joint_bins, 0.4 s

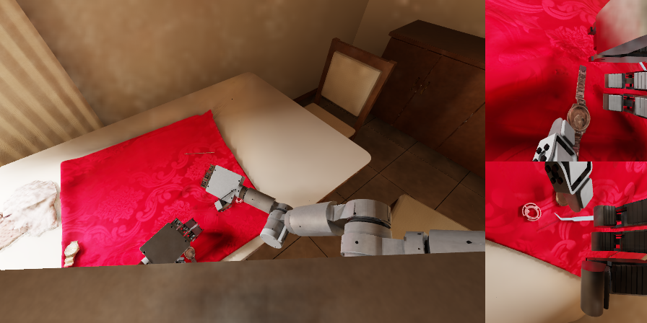R joints -65 131 -154 -11 16 50 145, 477 83 80, 35 -4 -94, -81 -52 -28, 13, tips -60 -79 125, -61 -96 121, -36 -112 119, -6 -90 64. L joints -46 -103 -105 96 -106 -62 -31, 276 203 41, 3 6 -100, 97 -25 2, 59, tips -57 77 132, -67 141 127, -46 169 130, -11 105 32. Torso joints 119. Base. Camera 55 3 776, 62 -1 -78, -3 -100 -2

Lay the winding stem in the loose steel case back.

128 128 128 128 128 128 128 31 128 128 128 128 128 128 128 128 128 128 128 128 134 118 141 161 152 143 100 159 127 121 132 123 138 130 123 138 128 128 128 128 128 128 128 128
